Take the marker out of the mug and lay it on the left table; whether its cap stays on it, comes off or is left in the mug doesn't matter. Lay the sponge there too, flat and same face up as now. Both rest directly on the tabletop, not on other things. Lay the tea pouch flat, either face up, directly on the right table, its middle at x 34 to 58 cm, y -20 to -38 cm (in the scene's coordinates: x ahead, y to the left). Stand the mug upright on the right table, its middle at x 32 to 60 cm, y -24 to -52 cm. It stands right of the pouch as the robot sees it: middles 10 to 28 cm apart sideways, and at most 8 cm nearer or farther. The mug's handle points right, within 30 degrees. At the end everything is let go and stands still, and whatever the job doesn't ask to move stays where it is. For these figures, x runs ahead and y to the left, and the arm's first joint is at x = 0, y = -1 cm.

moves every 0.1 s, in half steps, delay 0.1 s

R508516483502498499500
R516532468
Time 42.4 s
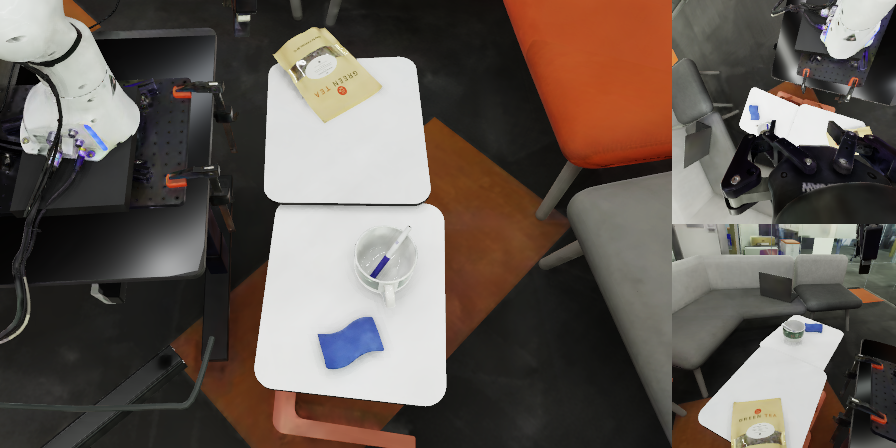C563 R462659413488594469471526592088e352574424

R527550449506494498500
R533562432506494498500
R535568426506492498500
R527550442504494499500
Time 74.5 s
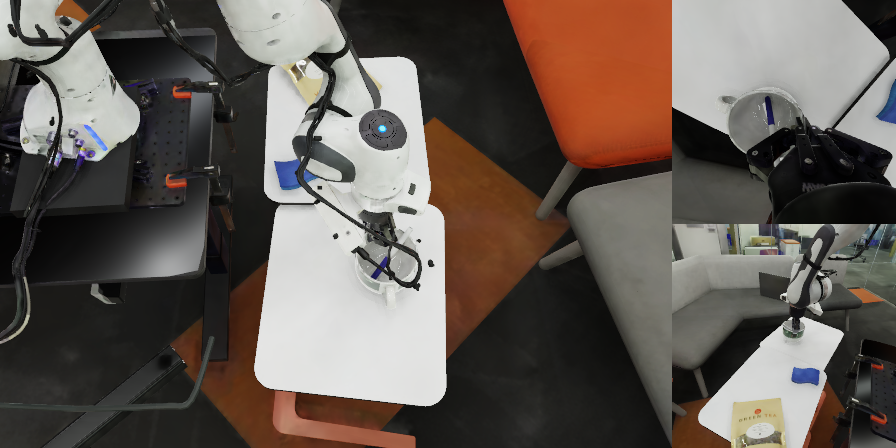C563 R516759377500600500452500588007e451603402

R496480501
R496464501
R496442501
R495424504
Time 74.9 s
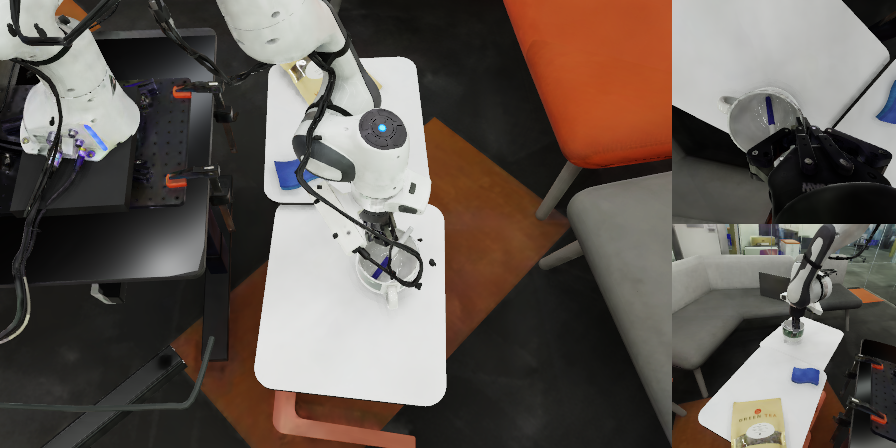C563 R516758377500600500451500587006e450602403

R496428501
R496436501
R494450500
R492464500
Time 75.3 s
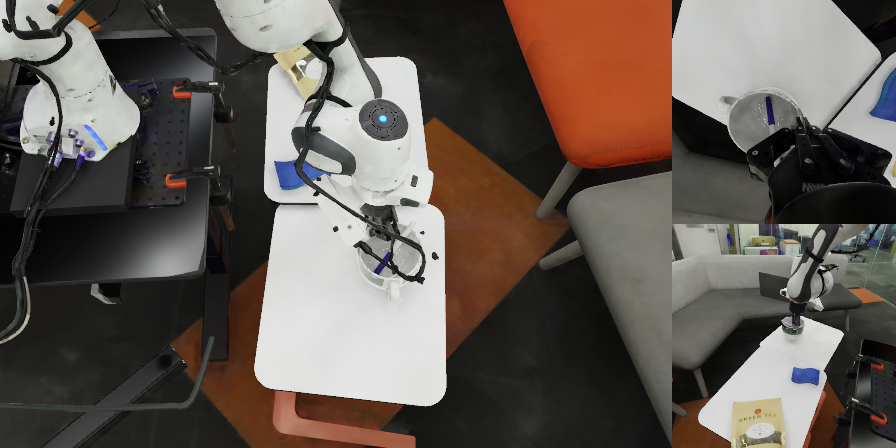C563 R517753377501600500451501587006e448599403

R492470500
R494474500
R498480499
R499486496
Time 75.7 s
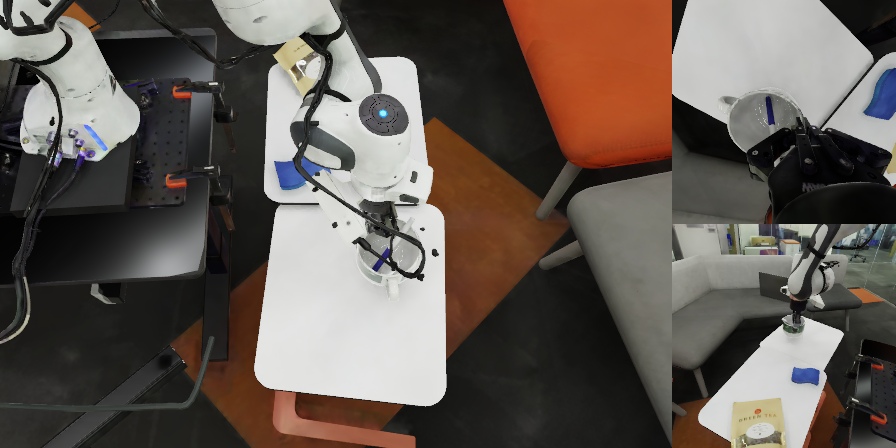C563 R516750378500600501451500587006e446597404

R499496496
hold
R499506498
R502506499
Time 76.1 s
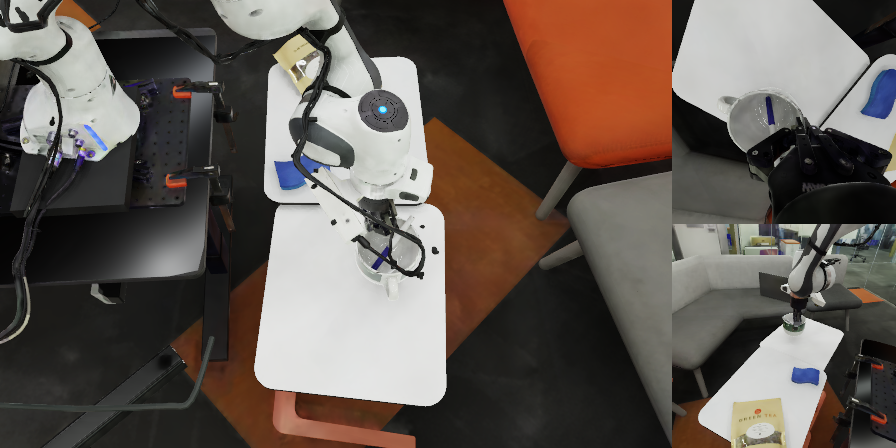C563 R515748378500600500451500587006e445595404

R504504499
R504504499
R504504499
R503504497
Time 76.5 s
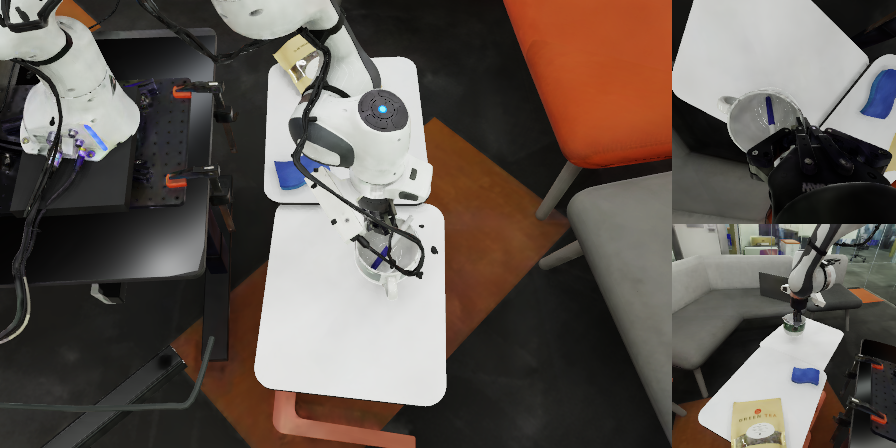C563 R515748378500600500451500587006e445595404

R503504497
R503504497
R504504499
R504504499
R507504473
R509504445
R514504417500502500494
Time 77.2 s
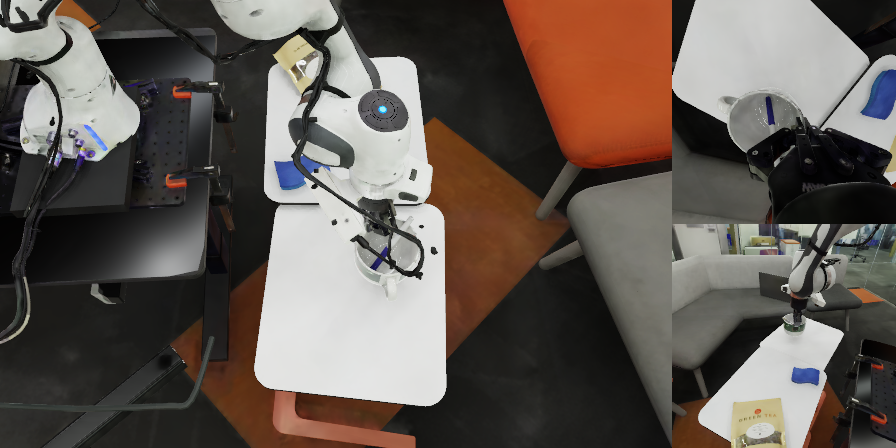C563 R515748377500600500452500588006e445595404

R515504400
R515504394
R515504421
R516506425
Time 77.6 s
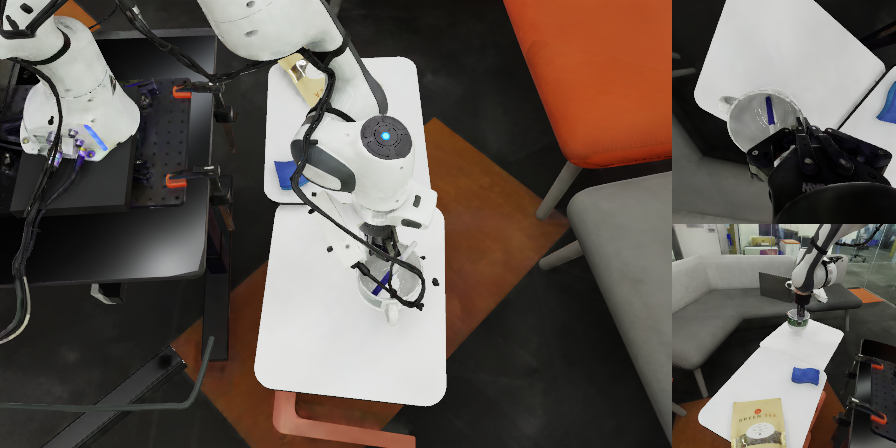C563 R516748363500600499454501589006e445598399

R518506424502498501494
R519506413
R515506429
R515506423
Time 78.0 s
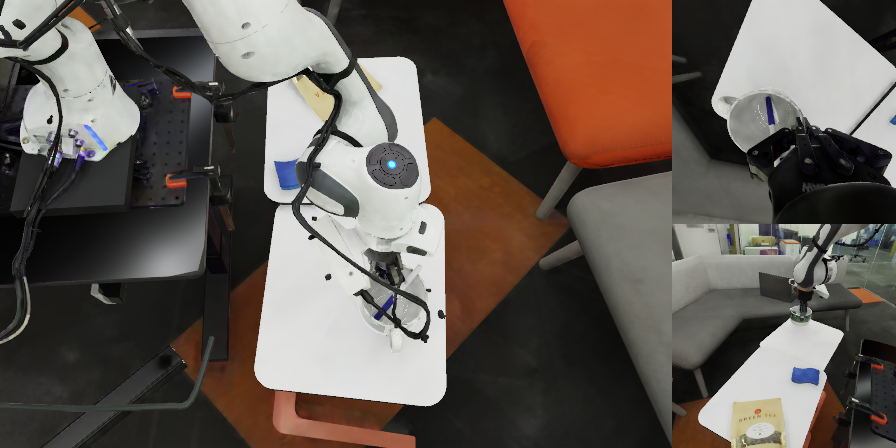C563 R517748352500600498456501590006e446601394

R516508418
R517506414
R516506427504496499494
R516522439
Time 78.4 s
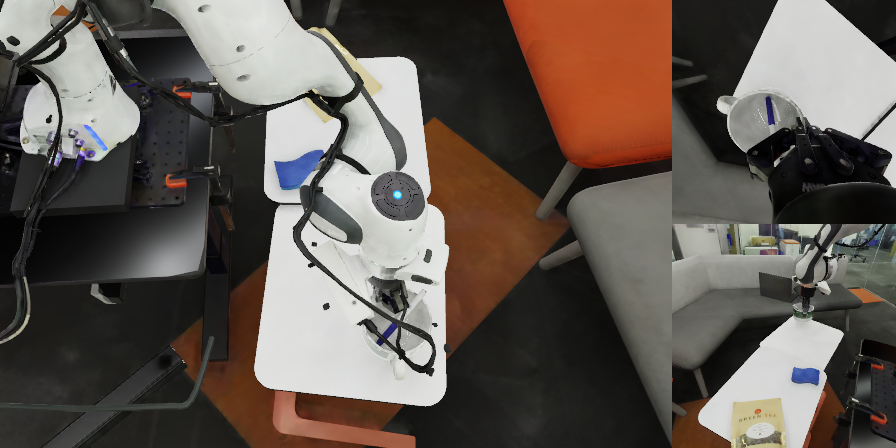C563 R518748341500600498456501590006e446604390

R514534454
R515540465504496501494
R515540473504496501494
R513536482504496499494
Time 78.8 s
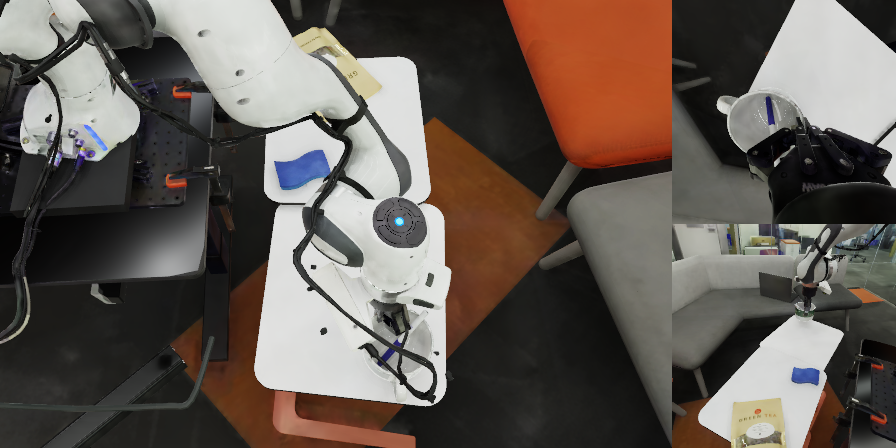C563 R519751333499600498456501590006e446609386

R511532488504496499494
R510528493504496499494
R509524495504496499494
R509524495503496497494
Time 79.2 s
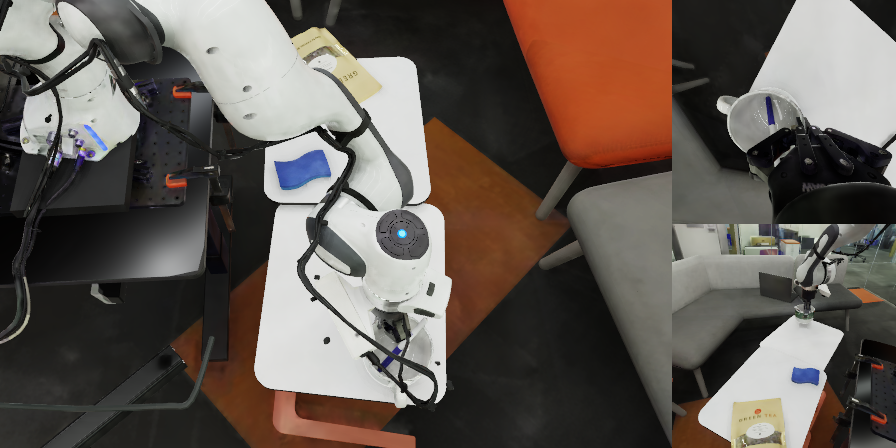C563 R519755332499600498457501590006e448612385

R509518495503496497494
R509516495503496497494
R511516495503496497494
R511512495503496497494
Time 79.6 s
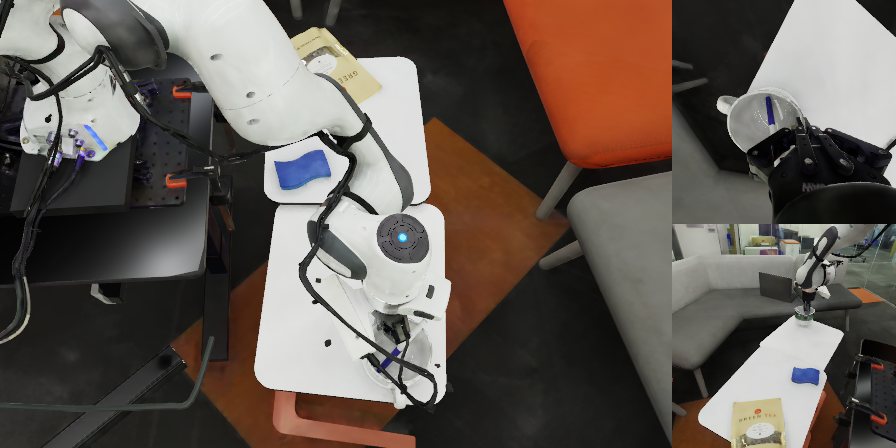C563 R519757332498600499457500590006e449614385

R511510495503496497494
R509508495503496497494
R509506495503496497494
R507506496503496497529
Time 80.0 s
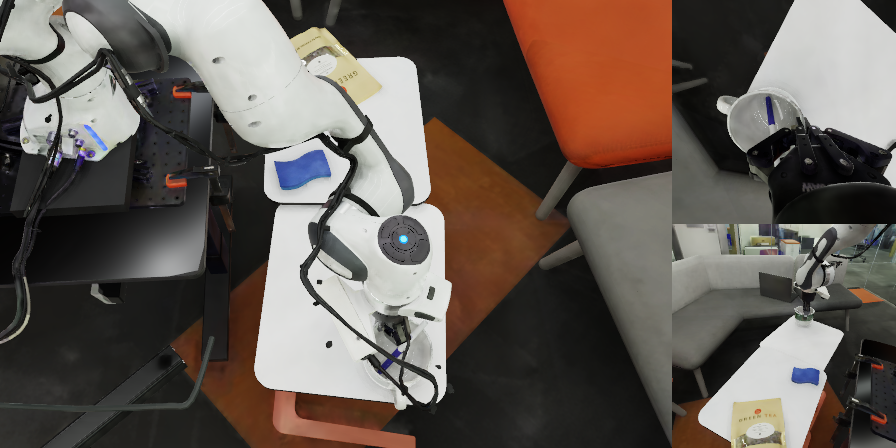C563 R519758332498600499456500590006e449615384

R507506496503496497529
R508506498503496497528
R503510503504498499518
R498514507504498499508
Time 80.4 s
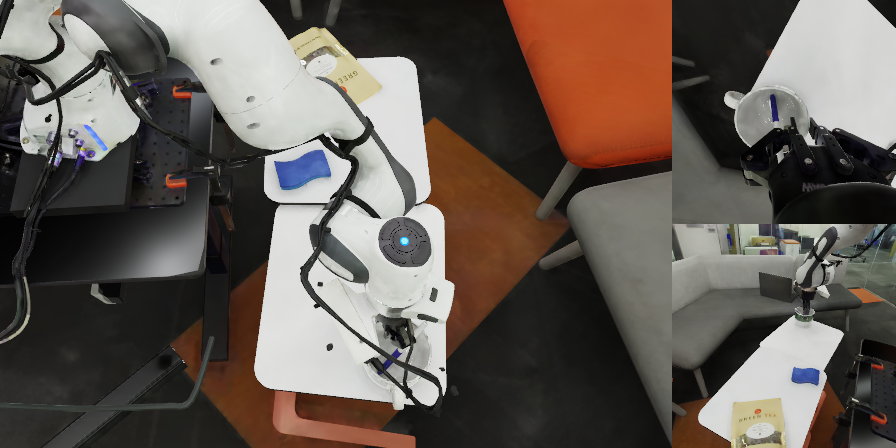C563 R521757331500600498455501589031e449615384

R496514509
R496510507
R499506504
hold
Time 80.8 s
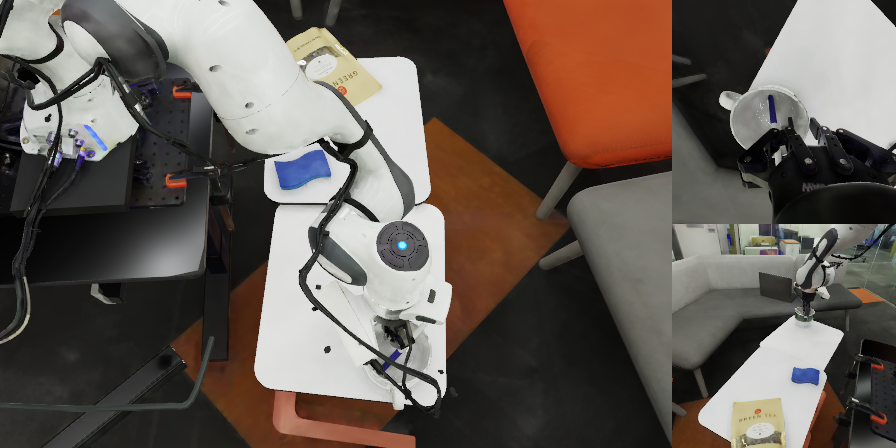C563 R520759331499600500454500589035e448616383

hold
hold
hold
hold
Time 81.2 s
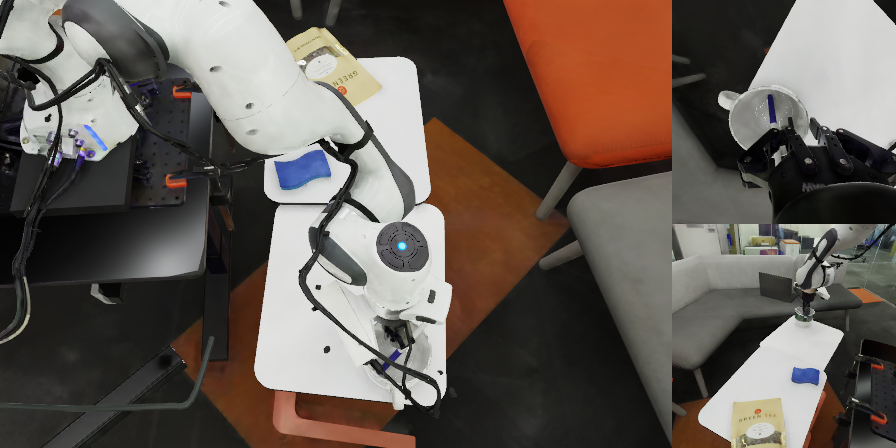C563 R520759332500600500454500589035e448616383

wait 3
R500472500
R500444500
R502418493501498498500
R499398490505496495500
R494414487513490488491
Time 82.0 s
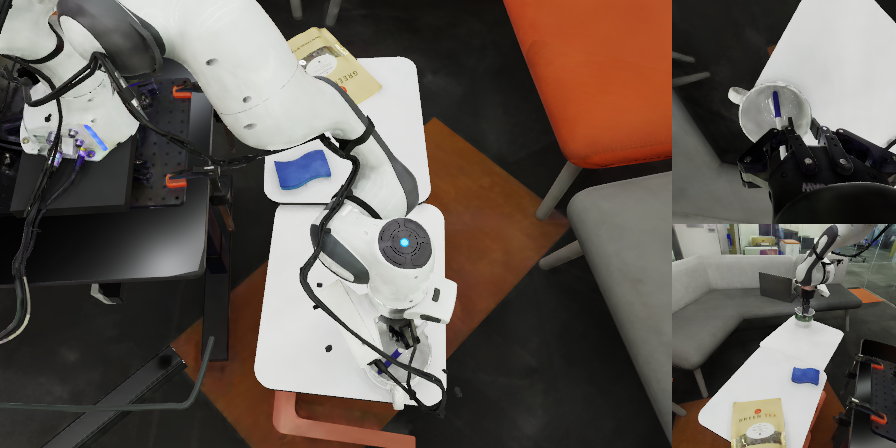C563 R523754330502600499454502589035e447614383

R492438486517486480491
R488464480523482477493
R490484478524480474500
R496494478523478473500
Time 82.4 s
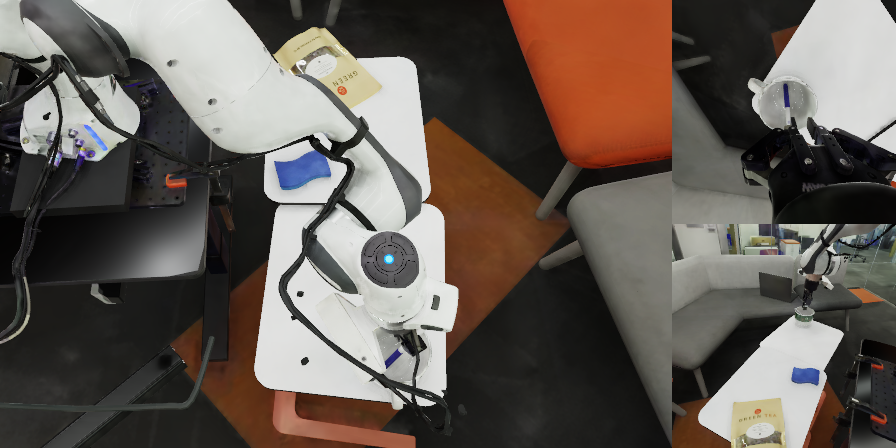C563 R525745326511599505449501586026e442610379

R505500480523478471500
R517524487520480476500
R528544490519484478500
R535564505513488488500
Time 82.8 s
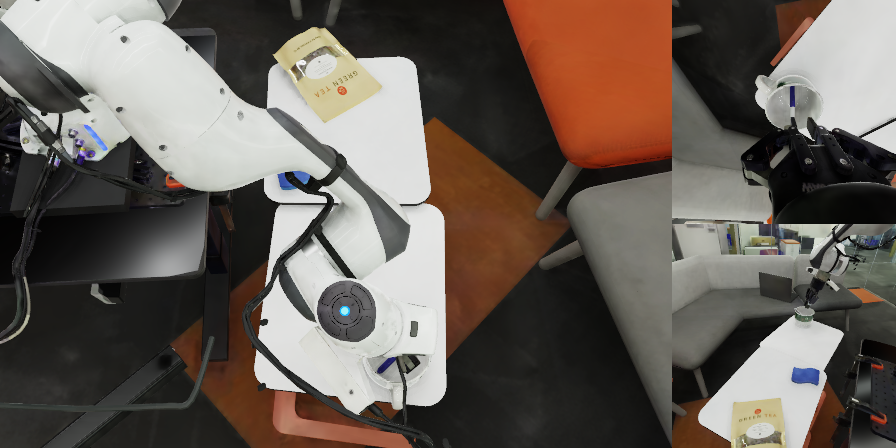C563 R524745321526595518440501580026e433613368

R538578516509492493500
R535572521506496498500
R533562520
R527544509
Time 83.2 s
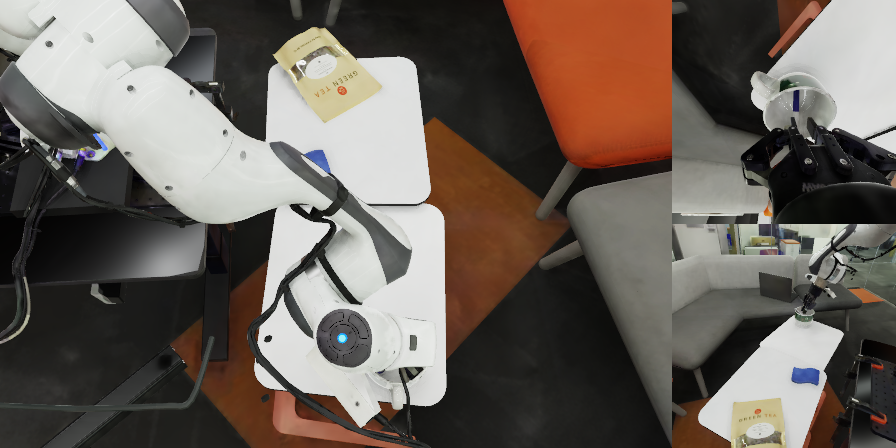C563 R527754322529593523438500578026e434621364

R522532504
R516518499
R510510497
R508506498
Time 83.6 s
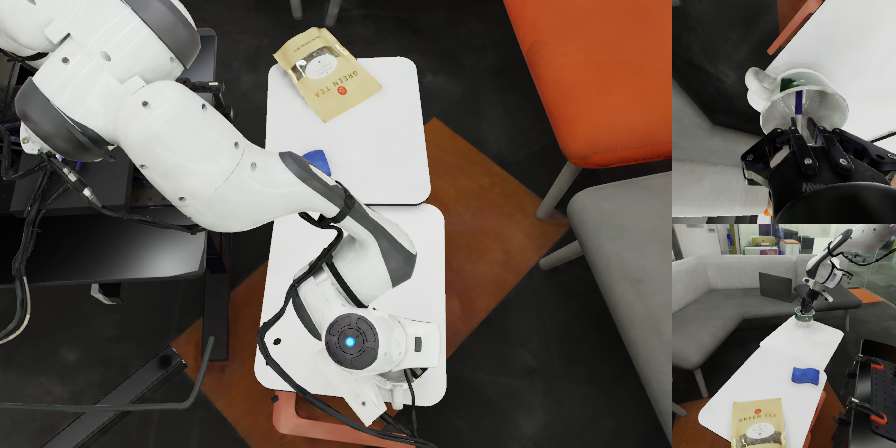C563 R529759324529593524437499578026e436626364

R506504498
R504506501
R504506501
R504506501
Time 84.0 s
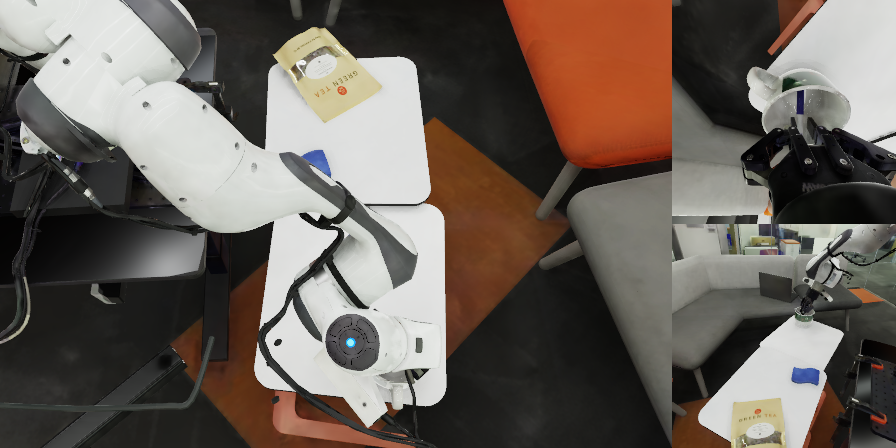C563 R530759324529593524438499578026e436627364

R502506499
R499504498498500501474
R497502497498500501474
R496502495498500501477
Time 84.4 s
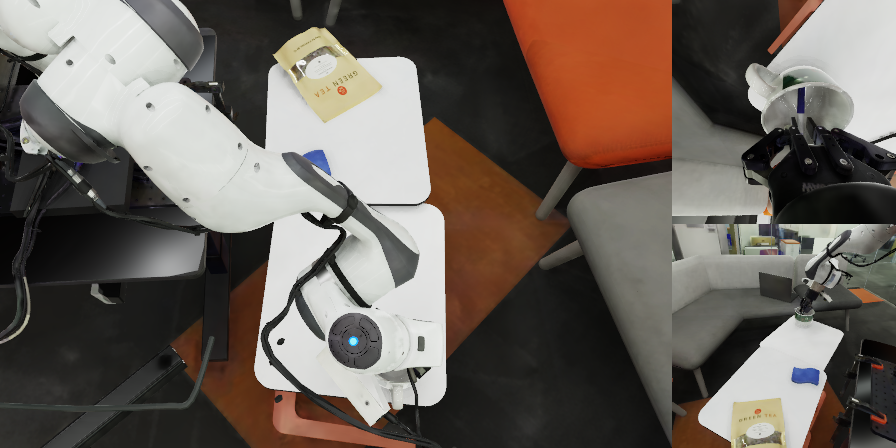C563 R531760324529593524437500578018e436628364

R497500497498500501487
R497500497498500501490
R495500497500500500490
R496500499501500502490
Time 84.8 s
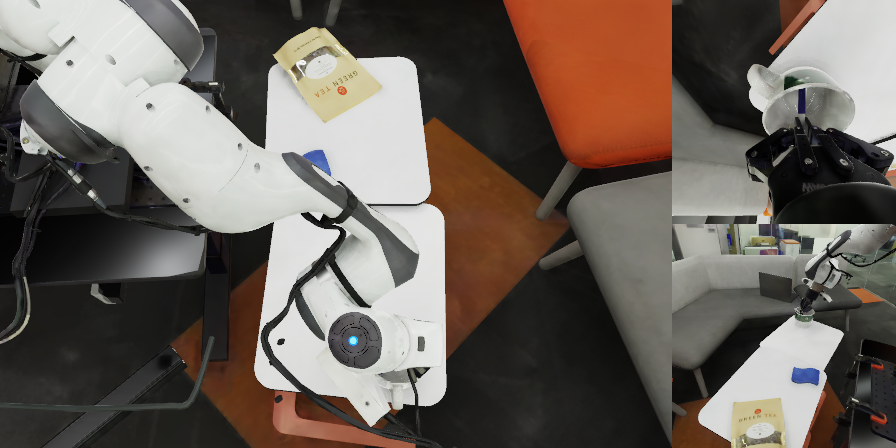C563 R531760324529593523437500578010e436627364

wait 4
R499480502
R501462504
R504428507
R505396511
R504370520
R500358529
